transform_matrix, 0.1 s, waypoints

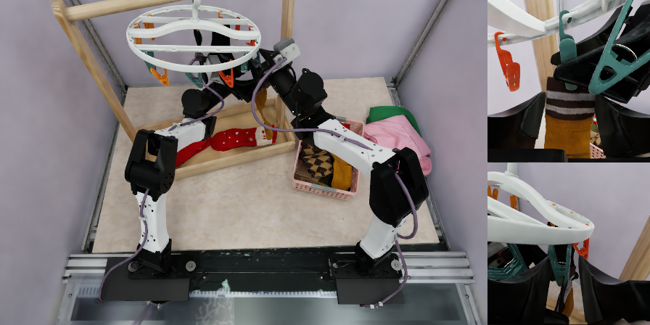R 470 8 400, 75 57 33, 56 -82 12, 39. L 468 3 349, 32 -81 49, -93 -36 2, 71. Camera -158 16 955, 48 4 -88, 0 -100 -4
right matrix: -0.336 0.565 0.753 0.470 -0.100 -0.817 0.568 0.008 0.936 0.116 0.331 0.400; gripper: 0.039
left matrix: -0.161 -0.933 0.322 0.468 0.461 -0.360 -0.811 0.003 0.873 0.018 0.488 0.349; gripper: 0.071

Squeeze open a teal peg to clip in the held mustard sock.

right matrix: -0.345 0.579 0.739 0.467 -0.124 -0.808 0.576 0.009 0.930 0.107 0.350 0.407; gripper: 0.040
left matrix: -0.153 -0.932 0.327 0.468 0.460 -0.360 -0.812 0.002 0.875 0.026 0.484 0.346; gripper: 0.061
